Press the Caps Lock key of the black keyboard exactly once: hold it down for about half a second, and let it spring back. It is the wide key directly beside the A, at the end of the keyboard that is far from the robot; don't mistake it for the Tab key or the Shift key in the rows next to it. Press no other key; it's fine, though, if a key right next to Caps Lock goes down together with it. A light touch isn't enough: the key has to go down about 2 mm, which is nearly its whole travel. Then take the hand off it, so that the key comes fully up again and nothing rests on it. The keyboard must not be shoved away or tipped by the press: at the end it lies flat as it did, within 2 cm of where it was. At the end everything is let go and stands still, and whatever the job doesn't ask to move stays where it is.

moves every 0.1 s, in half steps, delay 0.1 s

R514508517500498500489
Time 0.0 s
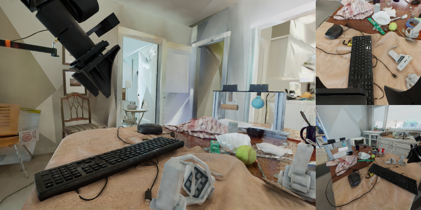C505 R463504353555570546564500423074

R527514533502498499489
R551530562501496497479
R566544584502494499484
R577556600501492497468
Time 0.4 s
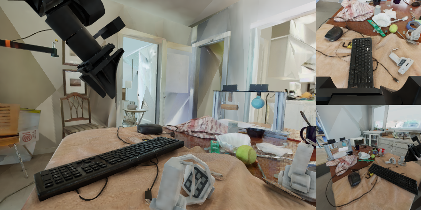C505 R467506357555569547564500423044

R583556606503492497488
R584554608506492494472
R584552610506492494492
R580558609506492494487
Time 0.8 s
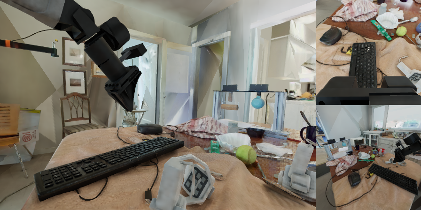C505 R480516372554569548566500425006

R580564609506492494500
R572570603506492494500
R568572596505492494500
R557568583503494497500
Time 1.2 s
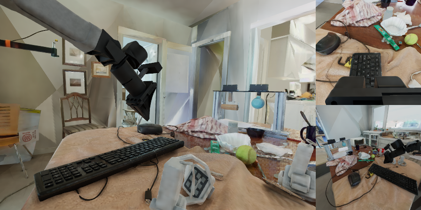C505 R493526388554567551568501427000

R550560574501494497500
R534550556
R524546545
R510538526
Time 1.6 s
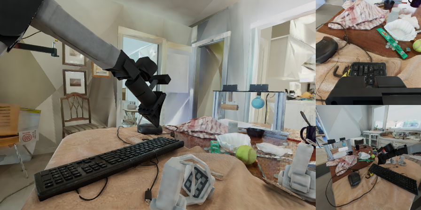C505 R501533398555565553569501428000

R503532516
R497528509497496503500
R496528508497496503500
R496528508497496503500
R496530508495496504500
